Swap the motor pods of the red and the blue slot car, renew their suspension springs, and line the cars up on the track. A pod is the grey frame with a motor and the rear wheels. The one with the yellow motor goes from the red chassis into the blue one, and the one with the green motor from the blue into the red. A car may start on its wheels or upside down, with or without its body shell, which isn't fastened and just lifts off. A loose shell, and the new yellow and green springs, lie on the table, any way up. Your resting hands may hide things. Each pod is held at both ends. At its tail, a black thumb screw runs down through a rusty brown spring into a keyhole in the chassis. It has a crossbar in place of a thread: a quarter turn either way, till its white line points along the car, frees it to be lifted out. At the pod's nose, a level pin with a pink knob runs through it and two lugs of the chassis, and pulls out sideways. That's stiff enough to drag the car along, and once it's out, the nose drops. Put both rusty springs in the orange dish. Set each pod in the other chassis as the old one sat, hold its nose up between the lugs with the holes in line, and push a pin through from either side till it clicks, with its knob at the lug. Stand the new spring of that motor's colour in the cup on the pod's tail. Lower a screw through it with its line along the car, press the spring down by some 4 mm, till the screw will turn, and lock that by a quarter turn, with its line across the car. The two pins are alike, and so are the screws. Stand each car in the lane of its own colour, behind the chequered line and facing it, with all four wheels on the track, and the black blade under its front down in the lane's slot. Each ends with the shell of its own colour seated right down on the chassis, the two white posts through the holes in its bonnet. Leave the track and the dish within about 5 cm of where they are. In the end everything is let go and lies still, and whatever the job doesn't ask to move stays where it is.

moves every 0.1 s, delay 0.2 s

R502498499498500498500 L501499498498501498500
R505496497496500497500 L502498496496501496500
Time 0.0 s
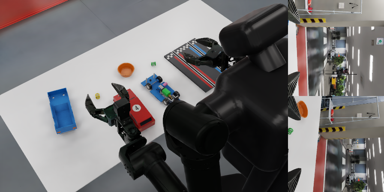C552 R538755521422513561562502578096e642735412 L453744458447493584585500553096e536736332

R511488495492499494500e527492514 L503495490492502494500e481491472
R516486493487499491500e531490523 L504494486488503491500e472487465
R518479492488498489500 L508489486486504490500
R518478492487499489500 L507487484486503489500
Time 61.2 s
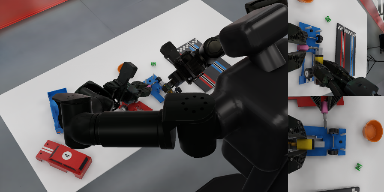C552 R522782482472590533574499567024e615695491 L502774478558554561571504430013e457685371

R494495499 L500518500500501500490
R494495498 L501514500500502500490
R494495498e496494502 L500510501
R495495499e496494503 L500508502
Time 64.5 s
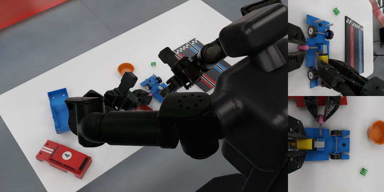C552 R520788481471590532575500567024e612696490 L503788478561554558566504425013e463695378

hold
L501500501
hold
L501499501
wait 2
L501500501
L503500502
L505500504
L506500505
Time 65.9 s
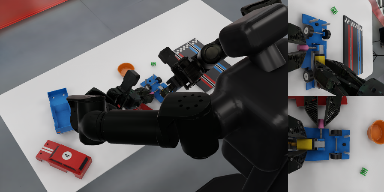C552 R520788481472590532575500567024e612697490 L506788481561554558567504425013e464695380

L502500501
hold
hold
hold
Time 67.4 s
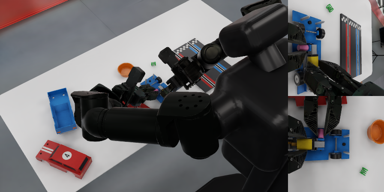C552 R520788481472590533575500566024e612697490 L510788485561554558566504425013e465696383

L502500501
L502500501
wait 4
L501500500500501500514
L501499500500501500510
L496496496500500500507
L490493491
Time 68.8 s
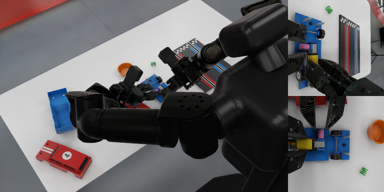C552 R520788481472590533575500566024e612697490 L507783481561555557566504425021e462691380

R500500500500500500511 L476481488494501507518
R500500500500500500509 L475478491495501507514
R501496499 L471487490495500508506
R503491497 L467498486493501509500
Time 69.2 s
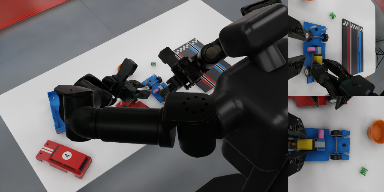C552 R520788481472590533575500566032e612696490 L499775477557563553565504424036e457681375

R503489498 L463501485493501509500e496490491
R502493500 L476499491496500506500e497496492
R505486499500498500500 L476498492495499506500
R509476498499496500500 L471500488492501509500
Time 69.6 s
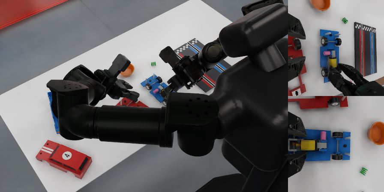C552 R521785479471590532574500567034e613695491 L487774472550573546564504423039e455675372

R508474499500496500500 L468499489493501509500
R515480503499491500488 L468499488492501511500
R523484503497485500488 L465501486490501513500
R520489509499490500491 L477498492493501509500
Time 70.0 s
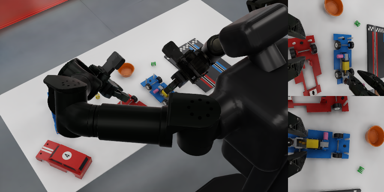C552 R524777477470591528569501572033e618691493 L477774467542583537563503423039e455671372

R522496507500489500500 L476499491492501510500
R530500504498484500500 L468501486488501513500e503491510
R535500508498483500500 L464500487488501515500e504491514
R532499509499483502500 L466500489489501514500
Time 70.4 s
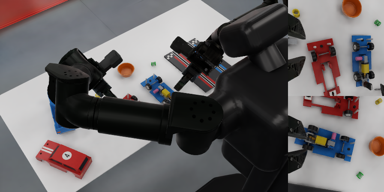C552 R533774478464592518552504585023e629683495 L466774462528593524561502421039e456665376

R530500507499483502500 L471511489489501513500
R529501506499483502500 L475523490490500512500
R525501505499483503500 L487518492493500506500
R524502505499483503500 L495508494497500502500
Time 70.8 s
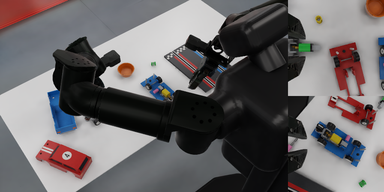C552 R545774479458591505527508596023e643677493 L454777458510599509560501420039e458663383

R520505504500483503500 L496501497
R517507503500483504500 L497500497
R513509501499483505500 L496500498
R511512501499484505500 L496500498
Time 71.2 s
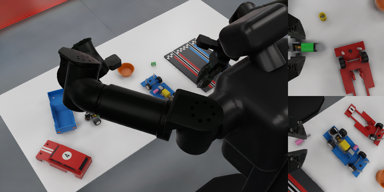C552 R553775481453588491498509600023e653674489 L453780457507600505560500420039e459665386

R510514501499484506500 L497500498
R511515501499484506500e509509493 L498499499
R512516502500485506500
R509513502500487506500
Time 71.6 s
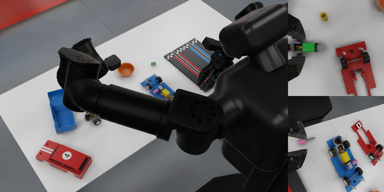C552 R555778480449583477470508595023e657674487 L452780456507600505560500420039e459665386

R507510503500492504500
R506509502500494503500
R506508500500492504500
R506510501500491505500
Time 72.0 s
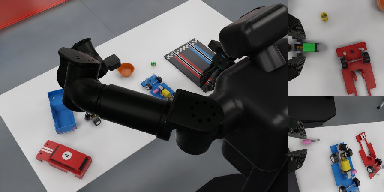C552 R558782481447578468454505589023e658677486 L452780456506600505560500420039e459664386

R506509502500493503500
R506509502500494502500
R504507501500494504500
R505506501500497502500
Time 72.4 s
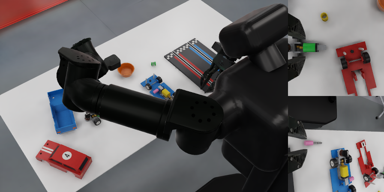C552 R559784481446575461443502582023e657679486 L452780456506600505560500420039e459664386

R505505501
R502502500
R502502500
R502502500
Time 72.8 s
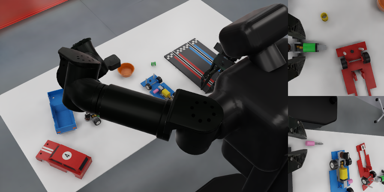C552 R560786481445573459440500580023e656681486 L452780456506600505560500420039e459664386

R502502500
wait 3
R496505497 L500507500
R491510493 L501514500500499500500
R489514490 L503522500
R490515491 L504524501500499500500
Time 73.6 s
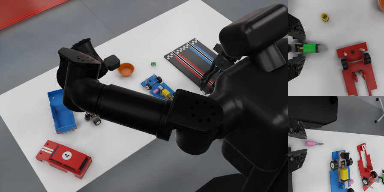C552 R559787480445573459440500580023e655681487 L451781456506600505560500420039e459665386

R494510494 L504518501
R497505497 L504511501
R499502500 L503505502
L503502502
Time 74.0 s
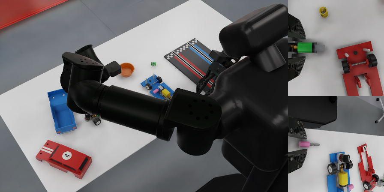C552 R555792477446573459440500580023e651684488 L451789456505600505561500421039e461670388

R500501500500501500477 L502501502501500500473
R500501500500501500477 L502501502501500500473
R500500499500500500485 L503501500500500499479
R500500500500500500489 L501501500500500500489
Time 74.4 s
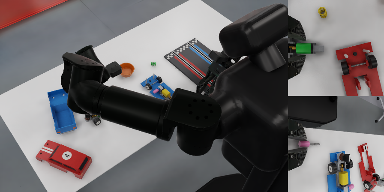C552 R555792477445573459440500580014e651685488 L451789457505600505561501421029e461670389

R500495500500500500489 L500496499500500500489
R500490500500500500489 L501491499500500500489
R498478501 L500478500500499500490
R496468502 L499469502
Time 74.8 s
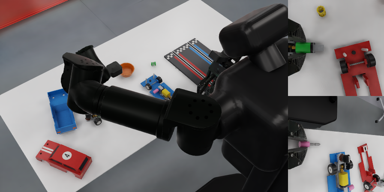C552 R555792476446573459440500580012e652684488 L452789456506600505561501421024e461670388

R484457503501499501490 L507466503501491501490
R474452502500498502490 L516467502501483502490
R465460501500497503490 L521478503502485502490
R465475502501497502490 L520490504502487501490e499507499
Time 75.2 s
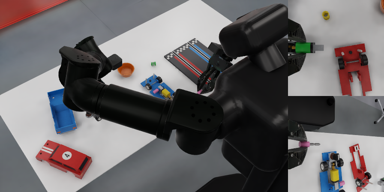C552 R553779476447574458439502580012e654679488 L455779455504600505569500428024e459664386

R468483500501497502490e483506507 L517497501501488501490e500512500
R467490501501498502490e480509507 L519499501501489500490
R464496501500498502490 L518498501501489500490
R461497499499498502490 L518499502501489500490
